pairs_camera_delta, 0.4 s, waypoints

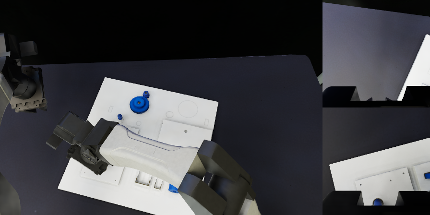R -162 159 804, -34 29 90, 49 -76 42, 12. L -323 5 783, -9 9 99, 98 -18 10, 24. Camera 820, 0 -49 -87

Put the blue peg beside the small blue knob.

R: position x=+1 y=+3 z=+4 rotation rx=-0.6 ry=+0.2 rz=-0.2 grip=-12 | L: rotation rx=-0.1 ry=+0.0 rz=+0.0
